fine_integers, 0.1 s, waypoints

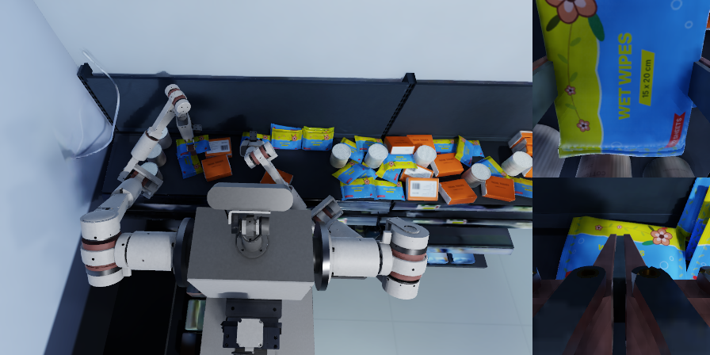R 549 31 90, 73 1 -68, 1 -100 0, 0. L 509 281 88, 0 0 -100, -97 -25 0, 72. Camera -198 -33 1171, 47 1 -88, 3 -100 0
54853,3127,9014,-28731,-73,-12559,0,50860,28068,8779,24854,-19176,79,7247

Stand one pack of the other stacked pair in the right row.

56002,3308,8130,-27763,-101,-14569,0,50835,28068,8797,24790,-19280,105,6253
